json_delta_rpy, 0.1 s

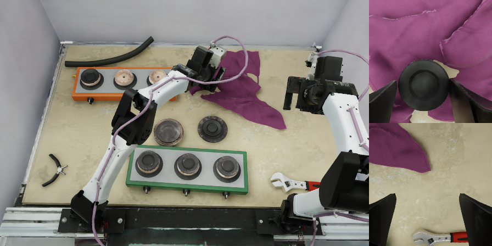R 337 -355 163, 54 -8 -84, -15 -99 0, 87. L 535 -72 45, 61 -44 -65, -59 -81 -1, 69. Camera -175 32 962, 49 -1 -87, 1 -100 1

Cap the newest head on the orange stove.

{"right": {"grip": 1.00}, "left": {"grip": 0.64}}
